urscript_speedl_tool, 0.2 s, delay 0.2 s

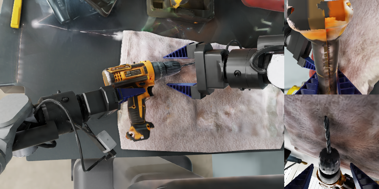R 223 812 122, -67 74 10, 19 30 -93, 67. L 144 792 62, 95 23 21, -19 96 -20, 27. Camera 846, 19 98 7, 98 -19 0

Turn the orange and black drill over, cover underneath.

speedl(in_tool([-0.015, -0.008, -0.034, 0.09, 0.09, -0.01]), a=5) # right
rq_move(86) # right
speedl(in_tool([0.000, 0.000, 0.000, 0.00, 0.00, 0.00]), a=5) # left
rq_move(255) # left
